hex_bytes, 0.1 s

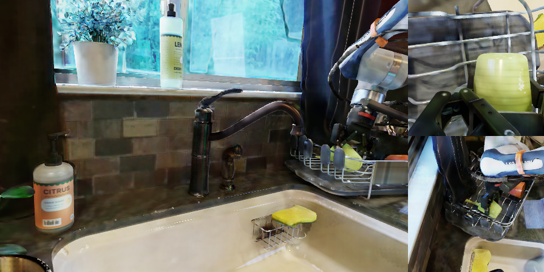R 455 207 818, -27 94 -21, -96 -29 -3, 67. Camera 296, 1 19 98, 100 -6 0

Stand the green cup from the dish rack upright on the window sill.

84582776B8117D27E9B22
